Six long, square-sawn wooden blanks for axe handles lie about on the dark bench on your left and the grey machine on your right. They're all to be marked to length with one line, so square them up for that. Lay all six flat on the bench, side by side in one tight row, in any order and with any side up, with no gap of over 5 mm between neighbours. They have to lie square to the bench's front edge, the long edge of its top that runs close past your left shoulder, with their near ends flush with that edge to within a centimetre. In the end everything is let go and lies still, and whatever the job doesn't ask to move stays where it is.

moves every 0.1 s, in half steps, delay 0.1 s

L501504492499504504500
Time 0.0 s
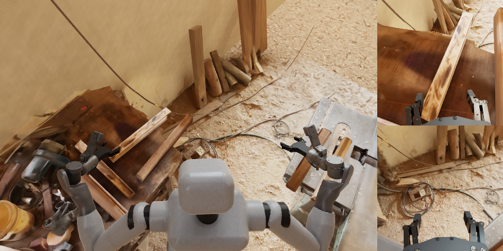C558 R619745379468557576592500539073e618748263 L400746375529558576594500465072e404749262

L505508485499508508500
L507518469497520516500
L512526453498530522500e490452438
L512534439497538530500e490438425
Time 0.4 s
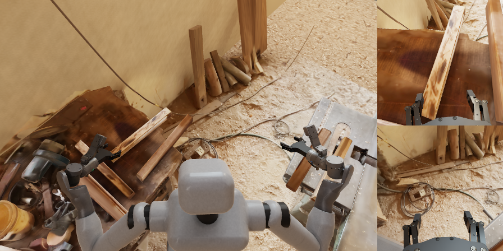C558 R619745379468557576592500539073e618748263 L403749370534560572587510451072e404746256

L512544427494544536500
L514544427492548535500
L513540431494548534500e496438449
L511538435496550534500e490418450
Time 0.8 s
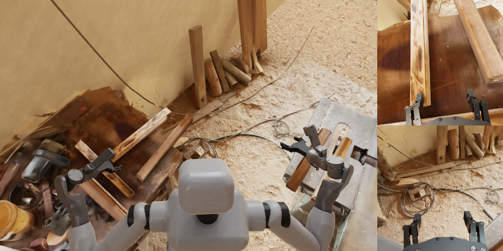C558 R619745379468557576592500539073e618748263 L406756355540571558560528425072e403734245

L509540435495552532500
L508536438493552529500
L505534442493552529500e485418483
L503532446493554527500e483422493
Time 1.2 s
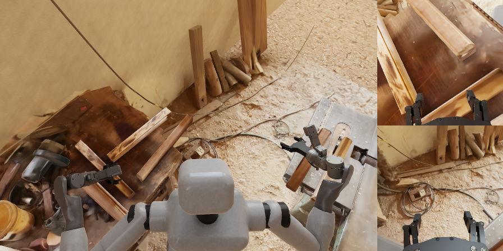C558 R619745379468557576592500539073e618748263 L408764343541582540519535408072e401720239

L504530450492554525500
L499524459492546521500
L499518469495538517500
L497512479496526512500
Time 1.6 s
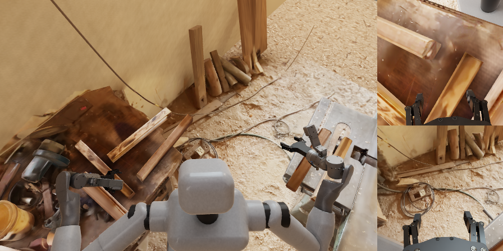C558 R619745379468557576592500539073e618748263 L409769335539590522481532407072e398709239

L500508488497516506500
L499504494499508504500
hold
hold
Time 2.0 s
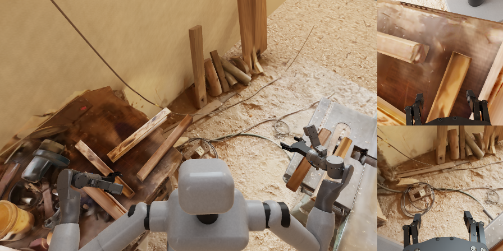C558 R619745379468557576592500539073e618748263 L409769333538591519473530409072e397707240

hold
hold
L489502508499502504488
L481504517500504510488
L458510536500512522492
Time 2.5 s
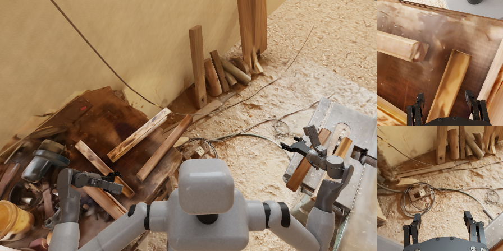C558 R619745379468557576592500539073e618748263 L407770334534592518470529409062e395706243

L441514553501518533500
L426516571503522541500
L418518580504524547500e465512575
L420518578503524545500e472514574
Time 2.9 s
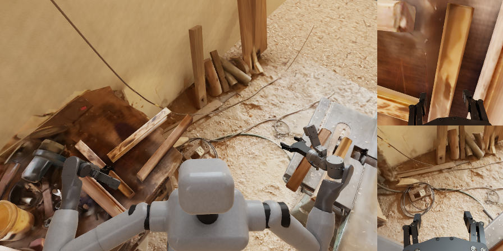C558 R619745379468557576592500539073e618748263 L390774347506599516450517415061e389706254

L425516577503524543500
L448528556501516531500
L470540536499510518500
L486540514499504508500
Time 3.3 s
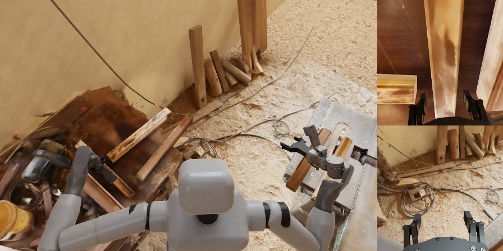C558 R619745379468557576592500539073e618748263 L378779359485597518436505423061e385707265

L498536502e499514508
L500520498498500500460e500516502
L502504502500500498460
L500500502500500498460
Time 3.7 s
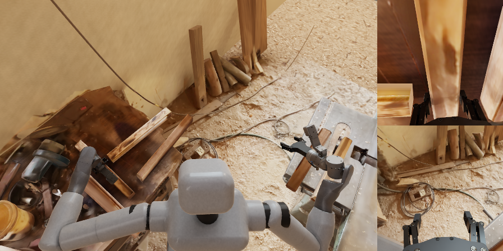C558 R619745379468557576592500539073e618748263 L378784360484597518436503423046e385708267

L500500502500500500460
L500500502500500500460
L500500502500500500460
L500490500
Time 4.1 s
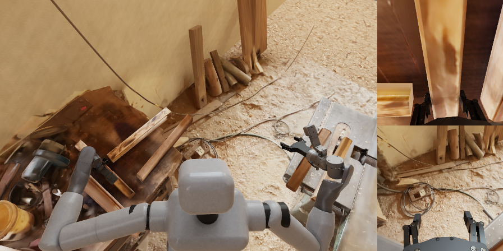C558 R619745379468557576592500539073e618748263 L378784360485597517436504423046e385708267

L500482500
L500474502
L501470506
L499480506
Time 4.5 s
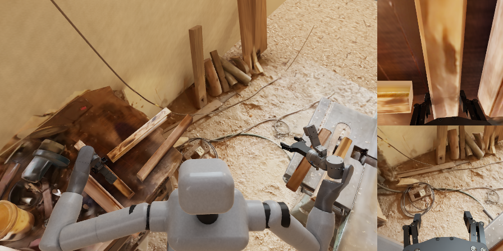C558 R619745379468557576592500539073e618748263 L378781359485597516436503423046e385708267

L499490506
L500494502
L499494504
L499494504
L500496502
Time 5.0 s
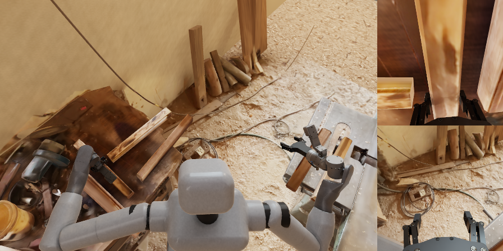C558 R619745379468557576592500539073e618748263 L378780359485597517436503423046e385708266

hold
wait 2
L508500489
L518502477500498500490
L537504449500494500490
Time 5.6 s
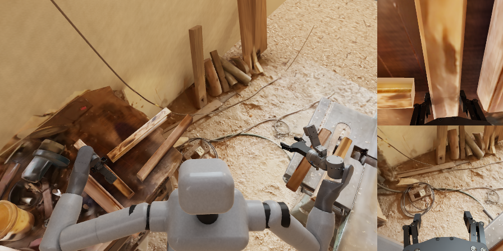C558 R619745379468557576592500539073e618748263 L380779357485597517436504423046e386709263

L550506427500494500490
L550510429500496498490
L542512442500496500490
L522522467
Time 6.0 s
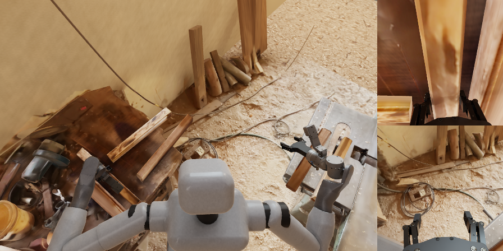C558 R619745379468557576592500539073e618748263 L389781344484597518439504421046e390712253

L510532487
L503522494498498498514
L503510496498498498506
L500504498
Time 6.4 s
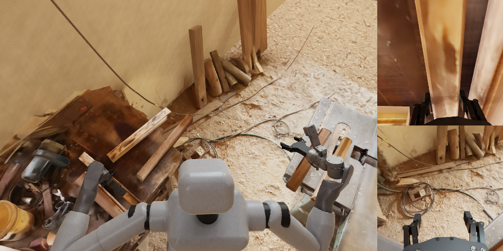C558 R619745379468557576592500539073e618748263 L390784343484597517440504420053e391712250

L503506496
L501506496
L501506496
L501504496
L500502498
L500502498
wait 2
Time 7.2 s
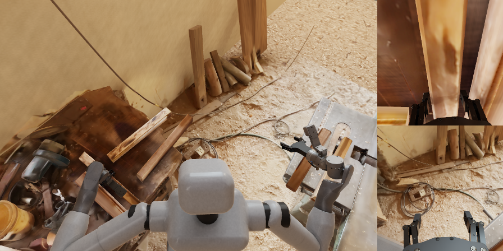C558 R619745379468557576592500539073e618748263 L390785343484597517440504420052e391712250

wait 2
L500486498
L500472498
L500458502
L500450502
L497460493502502502521
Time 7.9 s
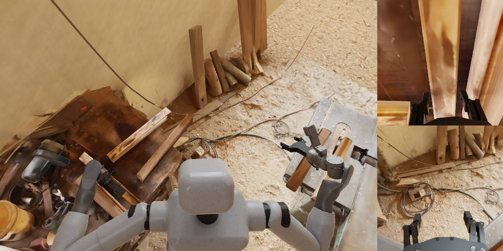C558 R619745379468557576592500539073e618748263 L390777342485597517441505420052e392711249

L494476485499502504521
L496490453496500501513
L494496424494500501500
L493498408
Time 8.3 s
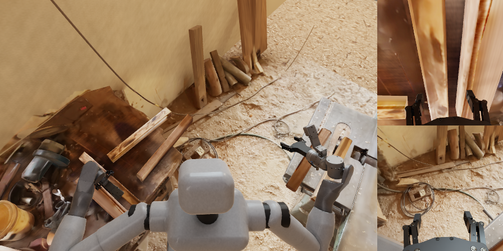C558 R619745379468557576592500539073e618748263 L389775333484598514440502420072e397708242

L492500401502500498500
L494500426
L496500453502498498500
L499498482
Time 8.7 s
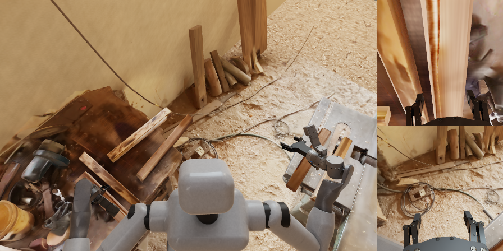C558 R619745379468557576592500539073e618748263 L388775318486598515440504420072e408708228

L497498495
hold
hold
L502506500
L504516499
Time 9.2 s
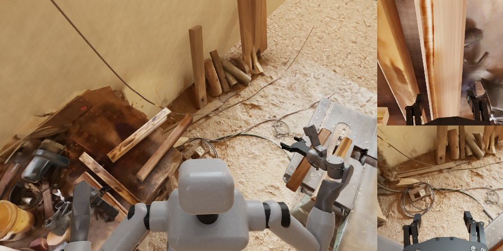C558 R619745379468557576592500539073e618748263 L388775317485598516440504420072e410709226

L509532497
L509542497500502498500
L508538499
L504532499e506528501
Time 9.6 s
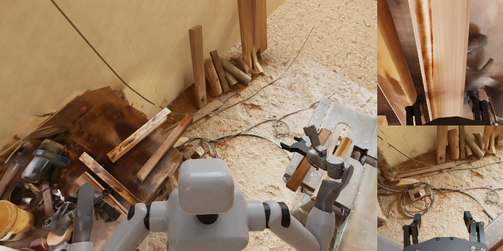C558 R619745379468557576592500539073e618748263 L389782317486598516439504421072e411711226

L502524500e506526501
L502520502
L502512502500500500460
L502504502500500500460
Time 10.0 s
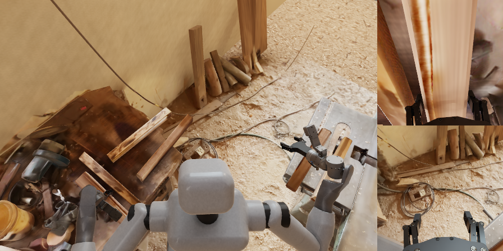C558 R619745379468557576592500539073e618748263 L389786317486598516439504421067e411714226

L500500500500500500460
L500500500500500500460
L500500500502500500460
L500496500
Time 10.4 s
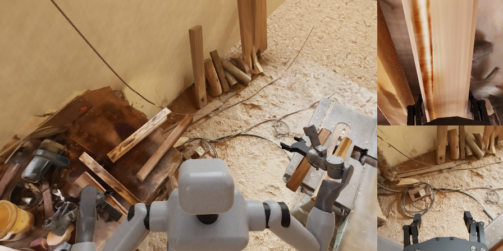C558 R619745379468557576592500539073e618748263 L389786317486598516439504421067e411715226

L500494500
L500494500
L500494502
L500496502
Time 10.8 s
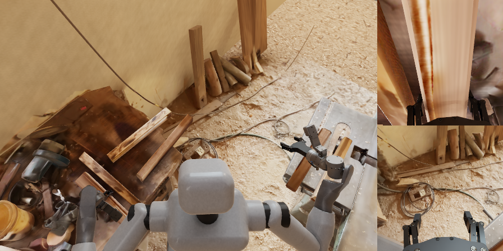C558 R619745379468557576592500539073e618748263 L389786317486598516439504421067e412715226

L498496502
L498496502
L498496502
hold
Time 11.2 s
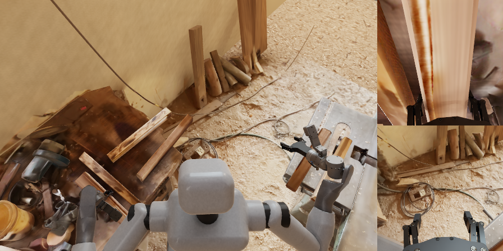C558 R619745379468557576592500539073e618748263 L389786317486598516439504421067e411715226

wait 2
L495500507
L488500514
L470498534
L456496547
